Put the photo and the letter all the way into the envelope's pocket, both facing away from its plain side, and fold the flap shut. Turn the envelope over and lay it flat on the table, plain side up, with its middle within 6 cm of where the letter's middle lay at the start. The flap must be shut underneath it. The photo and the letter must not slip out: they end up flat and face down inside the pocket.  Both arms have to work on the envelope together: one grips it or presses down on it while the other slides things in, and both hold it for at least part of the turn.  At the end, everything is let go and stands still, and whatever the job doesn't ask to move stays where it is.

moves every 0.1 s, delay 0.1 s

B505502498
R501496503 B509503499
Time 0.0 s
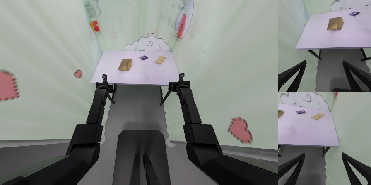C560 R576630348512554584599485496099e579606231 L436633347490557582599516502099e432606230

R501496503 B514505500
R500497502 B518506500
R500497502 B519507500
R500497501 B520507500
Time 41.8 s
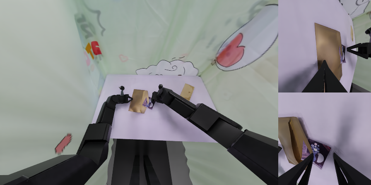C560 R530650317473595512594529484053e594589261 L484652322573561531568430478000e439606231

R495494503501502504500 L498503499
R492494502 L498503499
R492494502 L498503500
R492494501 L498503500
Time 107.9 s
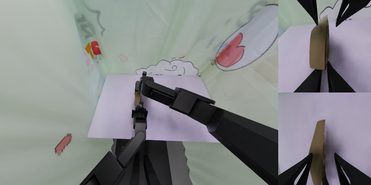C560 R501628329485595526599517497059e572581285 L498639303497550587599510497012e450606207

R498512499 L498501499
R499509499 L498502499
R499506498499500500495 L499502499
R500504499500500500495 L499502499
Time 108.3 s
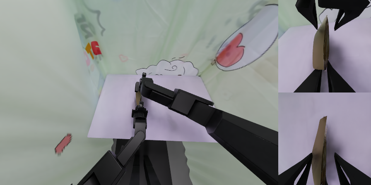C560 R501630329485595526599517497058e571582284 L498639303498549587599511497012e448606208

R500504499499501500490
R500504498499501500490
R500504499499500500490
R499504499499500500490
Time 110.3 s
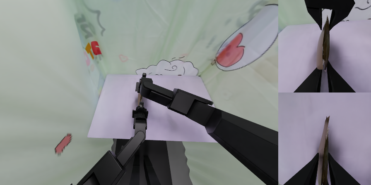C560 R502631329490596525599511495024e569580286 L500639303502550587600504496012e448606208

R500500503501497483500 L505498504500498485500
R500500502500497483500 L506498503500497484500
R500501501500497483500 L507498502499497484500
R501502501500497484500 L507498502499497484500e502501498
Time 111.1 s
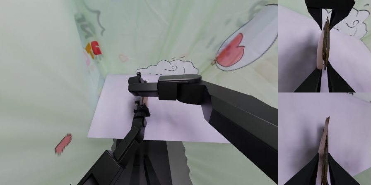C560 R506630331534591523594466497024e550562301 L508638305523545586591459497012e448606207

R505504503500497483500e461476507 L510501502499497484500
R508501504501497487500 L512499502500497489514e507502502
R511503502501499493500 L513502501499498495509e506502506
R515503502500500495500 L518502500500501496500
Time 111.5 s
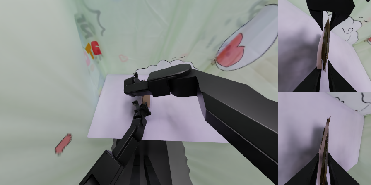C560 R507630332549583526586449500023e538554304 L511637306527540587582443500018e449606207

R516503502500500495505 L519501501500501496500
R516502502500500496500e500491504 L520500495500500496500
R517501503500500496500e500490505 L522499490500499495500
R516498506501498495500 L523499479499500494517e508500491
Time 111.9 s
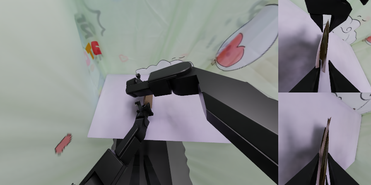C560 R513632332554581523583445499022e538553305 L515637306529539588581441499021e450606208

R517501505501498496500 L524503469498500494517e505499486
R527501508502499495500 L509499463498502497513
R535501509502500494505 L489497461496501498500
R526500507501499496500 L482492475
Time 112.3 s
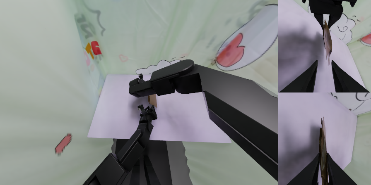C560 R521632333559578523580440499019e541551306 L519637298531538587577437500038e451606205

R525501505500498497500 L486486493500503503500
R529501506500498496505e515494504 L490483503498507506500
R531502506501499496500e515494504 L490481506501506506500
R532500508501499496500 L492477514503506505508
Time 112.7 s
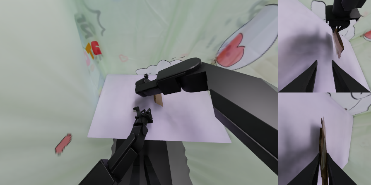C560 R532633335562574524577436500018e547550307 L512635294533545583582442499039e443604202

R533502505500499496500 L495478516501507506508
R538503505500499496500 L492476518502507507500
R539503506500499496500 L495476522502506506500
R537503506500499496500 L497477525501506506500
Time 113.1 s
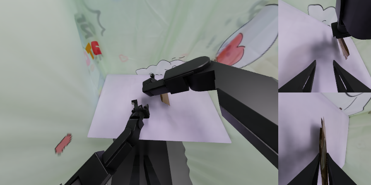C560 R545634337566571524573432499018e555550307 L508629300536550579587451492046e437605210

R536503506500499496500 L498477528501507506500
R524502504 L499482520503505503500
R526503503500499498500e522506496 L501490507503502501500
R530504504500498497500e525507494 L504498496
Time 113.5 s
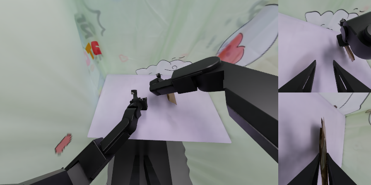C560 R558634340569568525570428500018e564550307 L506623310537552577590458485046e434605222

R541508500499502497500 L505499495
R528508498 L504499495
R524506501500501498500 L504499495
R527505506501499497500 L504499495
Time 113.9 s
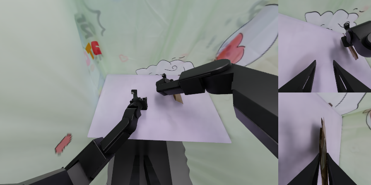C560 R570636341572565524567426500018e572551305 L506623310537552577590458485046e433605222

R536506505501500497500e525510490 L504499497
R543508503500502496500e529513487 L503501497
R543510500499504496500 L502501497
R531507502500502496500 L502502497
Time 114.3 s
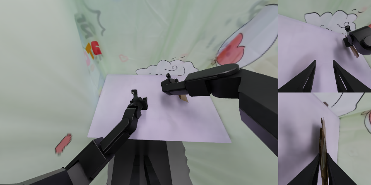C560 R582637344575561526563423501018e579553302 L506622310537552577590458484046e434605222

R525505504501501497500 L502502498
R523505504501500497500 L501502499
R523507501500501497500e512511491
R517506499e511511491
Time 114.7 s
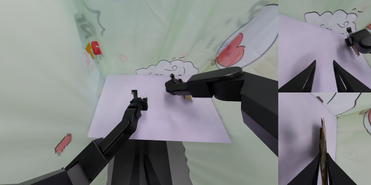C560 R591639346577557527559420501018e583555300 L506622309538552577589458484046e434605222

R514508497500503497500
R511508500500501496500
R509507502500500495500
R502507501500499497500
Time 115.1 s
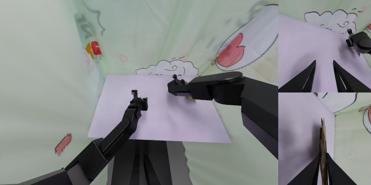C560 R598640345581554524556417499018e584558298 L506622309538552577589458484046e434605222

R500507501500498497500
R502508500500499496500
R503509500500499496500e495515494
R502509500500499496500e495515493
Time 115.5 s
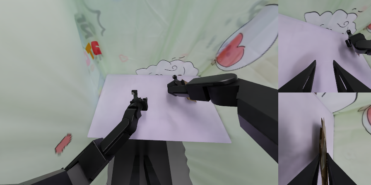C560 R599642346583550525551414499018e582561298 L506622309538552577589458484046e434605222

R502509496
R500504500
R497503501
R496503500
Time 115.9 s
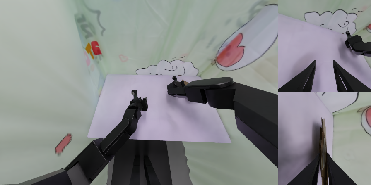C560 R601643346585547525549413499018e581564296 L506622309538552577589458484046e434605222

R496503500
R496503500
R497503500
R498503499
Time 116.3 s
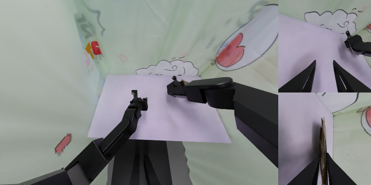C560 R600643346585547525549413499018e581564296 L506622309538552577589458484046e434605222

R498503499
R498503499
R499503499
R499502499
R499502499
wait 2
R502500500500500500514
R503498500
R505497500500500500518
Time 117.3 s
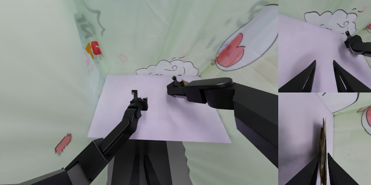C560 R600644346584548525549413499026e581564296 L506622309538552577589458484046e434605222

R505496502500499500510
R508497502500500505520
R509500502501501511516
R509501501501502511514
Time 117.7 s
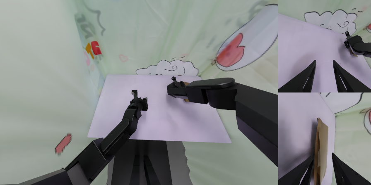C560 R600645345581552526554416501050e583563295 L506622309538552577589458484046e434605222

R506500501501501508507
R501500502500500507508
R501500502500501507506
R500500502501501510508
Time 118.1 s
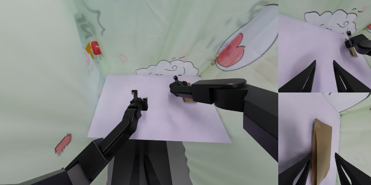C560 R600646346575562526563423501062e590561294 L506622309538552577589458484046e434605222

R496500501501501515506
R493499499500501512500
R492499499500501507500
R488501500500500505500
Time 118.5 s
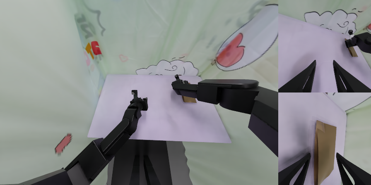C560 R598646346565572525574433500069e596560292 L506622309538552577589458484046e434605222

R485500501500500505500
R478491501500500509500e509498497
R471481501501500512500e514493496
R477470502501499515500
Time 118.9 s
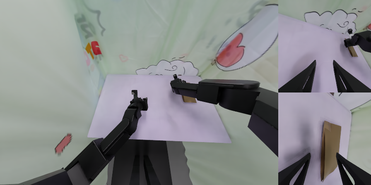C560 R590646345557578524581441501069e597559291 L506622309538552577589458484046e434605222

R492462503501500515500
R501451507503501516500
R498447509503501516500
R497466505502500510500
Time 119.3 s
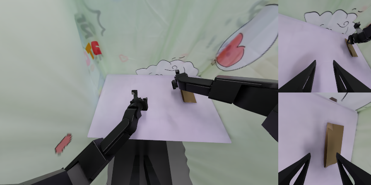C560 R585634344539589523591460500069e607553288 L506622309538552577589458484046e434605222

R498484505502499503500
R500496502
R500497502
R500497501
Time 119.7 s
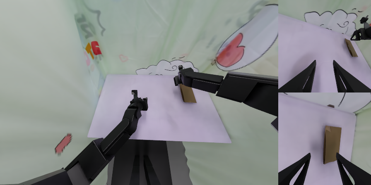C560 R585627346534591525593465500069e612549286 L506622309538552577589458484046e434605222

R500497501
hold
hold
hold
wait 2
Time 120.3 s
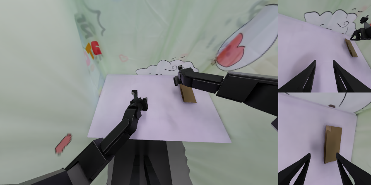C560 R584627345534591525594465500069e612548286 L506622309538552577589458484046e434605222

hold
hold
hold
hold
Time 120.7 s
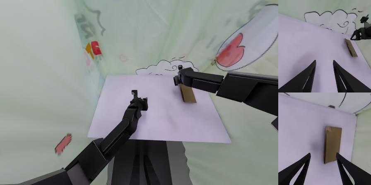C560 R584627346534591525594465500069e612548286 L506622309538552577589458484046e434605222

hold
hold
hold
hold
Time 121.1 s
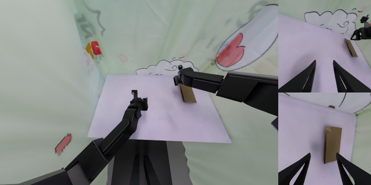C560 R584627346534591525594465500069e612548286 L506622309538552577589458484046e434605222

hold
hold
hold
hold
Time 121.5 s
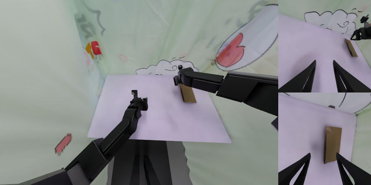C560 R584627346534591525594465500069e612548286 L506622309538552577589458484046e434605222

done
